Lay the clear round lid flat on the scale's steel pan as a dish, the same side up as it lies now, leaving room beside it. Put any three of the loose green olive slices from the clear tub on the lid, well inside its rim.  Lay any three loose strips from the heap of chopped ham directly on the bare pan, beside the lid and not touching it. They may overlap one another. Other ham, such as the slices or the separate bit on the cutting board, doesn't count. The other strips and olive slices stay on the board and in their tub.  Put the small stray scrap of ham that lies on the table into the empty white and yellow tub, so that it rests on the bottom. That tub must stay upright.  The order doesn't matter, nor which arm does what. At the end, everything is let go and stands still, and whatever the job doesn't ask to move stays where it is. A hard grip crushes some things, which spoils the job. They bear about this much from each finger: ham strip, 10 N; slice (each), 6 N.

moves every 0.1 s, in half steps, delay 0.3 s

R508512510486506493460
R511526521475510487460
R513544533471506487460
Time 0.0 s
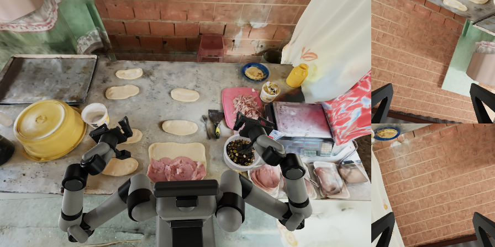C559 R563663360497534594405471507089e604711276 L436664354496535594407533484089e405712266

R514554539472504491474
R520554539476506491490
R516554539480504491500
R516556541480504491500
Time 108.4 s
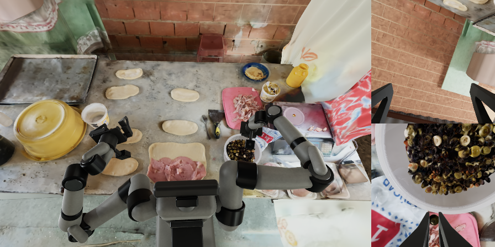C559 R585735374515599501404514524010e606660300 L436664354496535594407533484089e405712266

R516482549508512498500
R522488545508512498500e505526520
R538488552510514498500
R550494556508518500500
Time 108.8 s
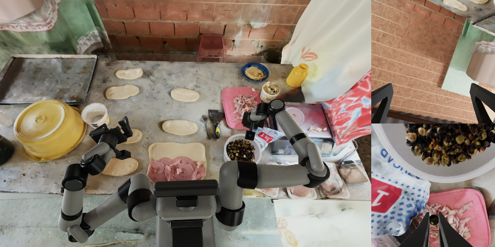C559 R589731384517598506407514533010e606663304 L436664354496535594407533484089e405712266

R535510532502512500500
R537502534506508498500
R552498538508510498500
R566500543508514498500
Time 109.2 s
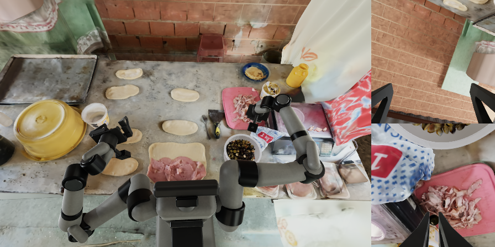C559 R596728394518598511411511544010e606668309 L436664354496535594407533484089e405712266

R541504528504508500500
R541506522504508500500
R559506525506510498500
R575506527508514498500
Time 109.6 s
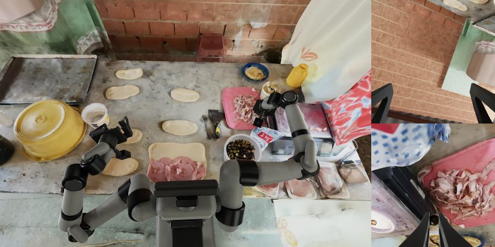C559 R605727401520597514414510550010e606672312 L436664354496535594407533484089e405712266

R547508518504508500500
R541508514504506500500
R557506513508508498500
R575504513510514496500
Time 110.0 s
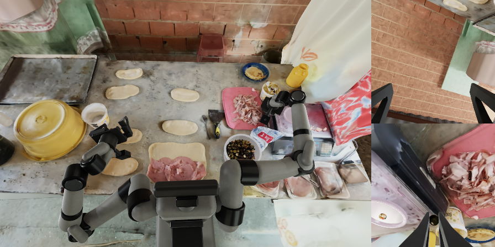C559 R617728406521596517418508556010e605676316 L436664354496535594407533484089e405712266

R552510504504510498500
R544514504504508498500
R558512505508508498500
R578512502510512496500
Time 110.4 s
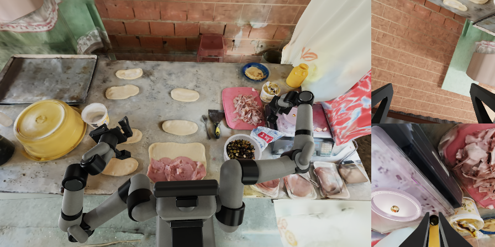C559 R629728408524595520422506562010e604679319 L436664354496535594407533484089e405712266

R550512498504508498500
R540518500506506500500
R550524500508508498500
R562520495508510496500
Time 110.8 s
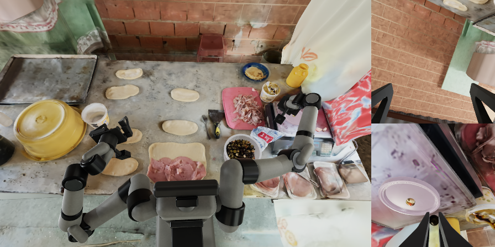C559 R641729408527593524426504567010e603682321 L436664354496535594407533484089e405712266

R550520492506508496500
R524524501504504500500
R520524501504504500500
R518524501
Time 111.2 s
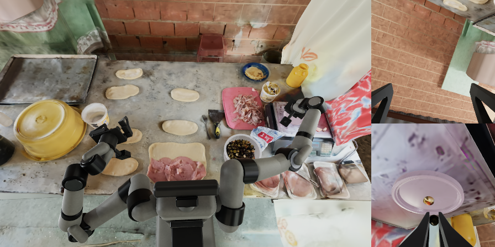C559 R652733407530592527429503571010e602684324 L436664354496535594407533484089e405712266

R516520501504504498500
R512518499e504508496
R510516498
R514512497
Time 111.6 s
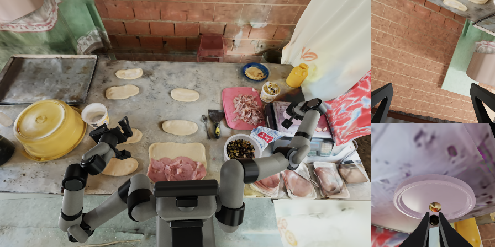C559 R655737407530591529430501571010e601685325 L436664354496535594407533484089e405712266

R514512499502504498500
R508512504
R506510500
R506508500
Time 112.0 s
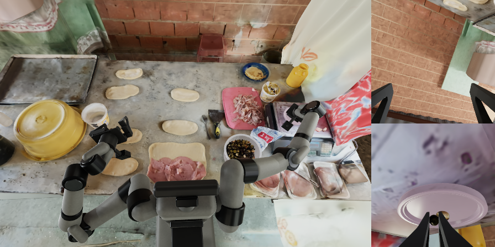C559 R657740406531591529431501572010e601686325 L436664354496535594407533484089e405712266

R506504500
R504504500
R502498502
hold
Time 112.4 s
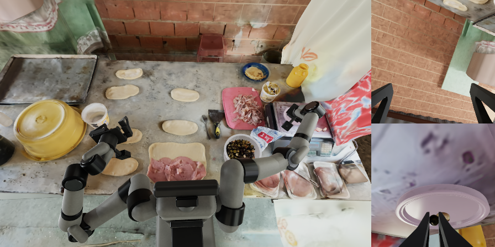C559 R658741407531590530431500572010e601687325 L436664354496535594407533484089e405712266

hold
hold
hold
hold
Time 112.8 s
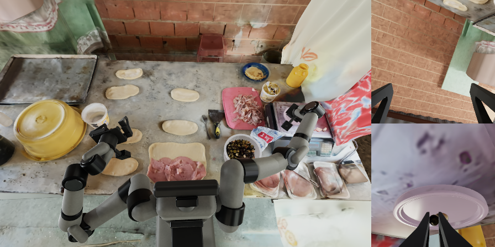C559 R657741407531590530431499572010e600687325 L436664354496535594407533484089e405712266

hold
hold
hold
hold
hold
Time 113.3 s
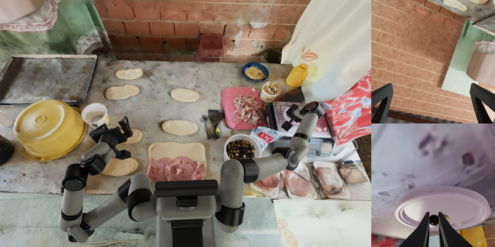C559 R658741407531590530431500573010e600687325 L436664354496535594407533484089e405712266

R500500502500500500513
R500500502500500500513
R500500500500500498509
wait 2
R506500496
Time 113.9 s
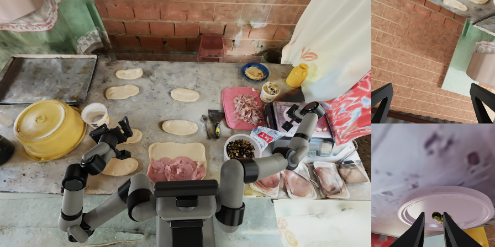C559 R658741407531590530431500573021e600687325 L436664354496535594407533484089e405712266

hold
R476470505496494502500
R452440510490488502500
R433438515488484501500
